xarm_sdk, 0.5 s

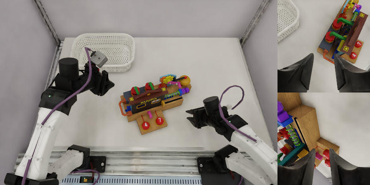R 207 -177 93, 57 20 -80, -78 -18 -60, 29. L 257 176 294, 65 -63 -43, -67 -74 7, 41. Camera -182 46 958, 50 1 -86, 1 -100 -1
right.set_servo_cartesian([207.3, -176.6, 93.3, -142.9, 2.8, -74.7])
right.set_gripper_position(272)
left.set_servo_cartesian([257.4, 176.0, 294.4, 170.9, -64.3, -33.8])
left.set_gripper_position(384)

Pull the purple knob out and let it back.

right.set_servo_cartesian([312.8, -188.2, 113.1, -131.4, -10.2, -80.1])
right.set_gripper_position(317)
left.set_servo_cartesian([257.3, 175.9, 294.4, 171.1, -64.3, -34.1])
left.set_gripper_position(386)
